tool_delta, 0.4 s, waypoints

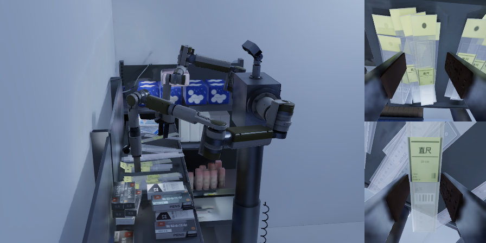R -101 726 1789, -9 99 -10, -55 3 83, 41. L -195 725 1421, 3 100 0, -16 0 99, 54. Camera 793, 0 34 94, 100 0 0

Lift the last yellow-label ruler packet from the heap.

R498493497499498493495 L499500504500500500500
